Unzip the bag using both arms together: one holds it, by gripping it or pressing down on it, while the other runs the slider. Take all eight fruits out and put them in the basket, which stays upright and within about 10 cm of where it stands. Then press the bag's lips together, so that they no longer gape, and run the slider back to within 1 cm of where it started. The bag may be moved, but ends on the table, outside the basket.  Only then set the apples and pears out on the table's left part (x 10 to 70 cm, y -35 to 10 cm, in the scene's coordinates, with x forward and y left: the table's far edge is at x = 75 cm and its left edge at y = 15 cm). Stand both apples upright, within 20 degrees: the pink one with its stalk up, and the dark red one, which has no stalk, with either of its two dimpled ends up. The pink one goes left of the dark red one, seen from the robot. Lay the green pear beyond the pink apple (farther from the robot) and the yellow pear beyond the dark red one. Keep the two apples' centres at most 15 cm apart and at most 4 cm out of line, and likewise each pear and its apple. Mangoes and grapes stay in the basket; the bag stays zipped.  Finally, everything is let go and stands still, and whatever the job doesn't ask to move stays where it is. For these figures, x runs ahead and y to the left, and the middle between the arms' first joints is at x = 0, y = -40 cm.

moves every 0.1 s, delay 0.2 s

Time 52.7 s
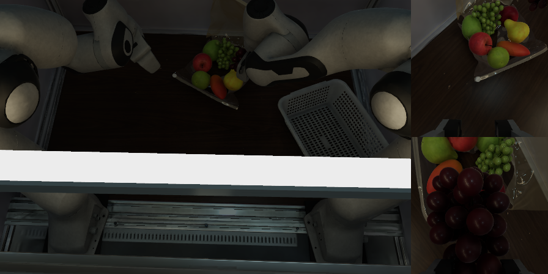C563 R550727429517597519564474573036e596620333 L457727436531593520556499417027e406619335

R578492458509546497500
R578492459509546495500
R577492459508546494500
R575493460508546493500
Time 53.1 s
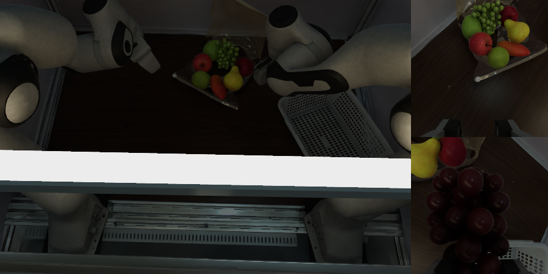C563 R570727420527595514589470535036e601619322 L457727436531593520556499417027e406619335

R574494460508546493500
R567510463508543493500
R561526465507539493500
R546540470505530493500
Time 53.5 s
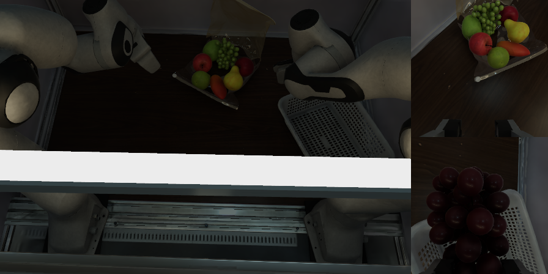C563 R590727412536593503593464491036e602619314 L457727436531593520556499417027e406619335

R532548476504523494500
R517549484503513496500
R509547490502507498500
R505545493502504499500
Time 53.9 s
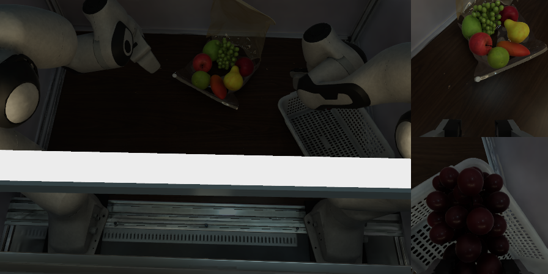C563 R601739405541591496585460466036e602619317 L457727436531593520556499417027e406619335

R504543494502503499500
R504537494
R503533494
R503525495
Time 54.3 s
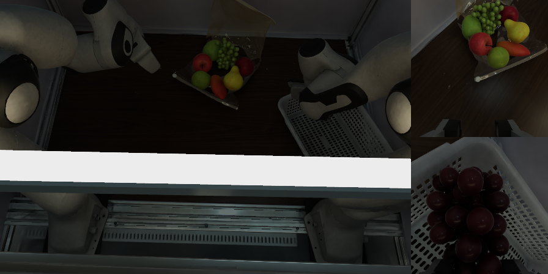C563 R601751405542591495584460464036e601619329 L457727436531593520556499417027e406619335

R503520496
R502512497
R502506498
R502502498
